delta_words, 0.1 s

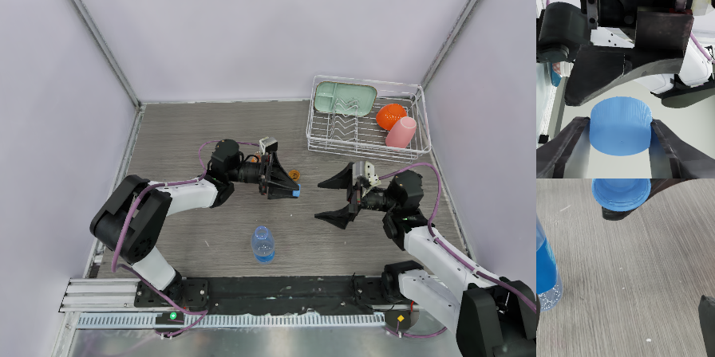R 123 658 316, -99 2 16, 16 4 99, 87. L 51 631 336, 99 4 -10, 5 -100 8, 31. Camera 852, -2 87 50, 100 2 0

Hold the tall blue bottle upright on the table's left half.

R left 20 down 30 near 24 tipaway 1 ccw 8 tipright 1 open 1 L left 21 down 2 near 1 tipnear 7 ccw 5 tipleft 5 close 10
